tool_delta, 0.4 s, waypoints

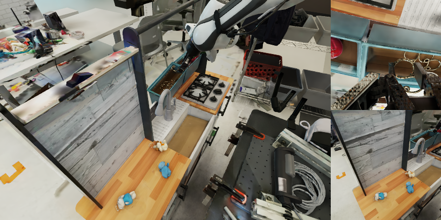R 86 467 765, -34 92 22, -32 10 -94, 34. Camera 800, 0 71 70, 100 0 0

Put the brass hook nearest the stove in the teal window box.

R478491526499500497466
